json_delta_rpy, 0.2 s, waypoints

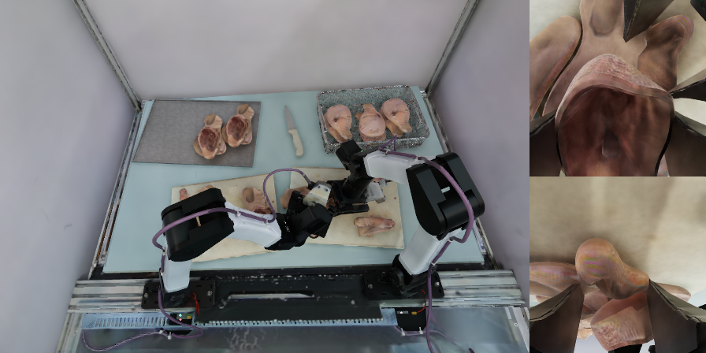R 243 -141 26, -3 21 -98, -99 -13 0, 57. L 220 -83 28, 73 -38 -56, -48 -88 -3, 76. Camera -200 16 931, 53 4 -85, -2 -100 -6

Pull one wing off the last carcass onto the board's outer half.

{"right": {"position": {"x": 8.7, "y": -15.5, "z": 2.1}, "rotation": {"roll": -3.9, "pitch": -1.9, "yaw": -1.1}, "grip": 0.45}, "left": {"position": {"x": -5.9, "y": 21.5, "z": -19.9}, "rotation": {"roll": 6.1, "pitch": 1.8, "yaw": 0.4}, "grip": 0.65}}
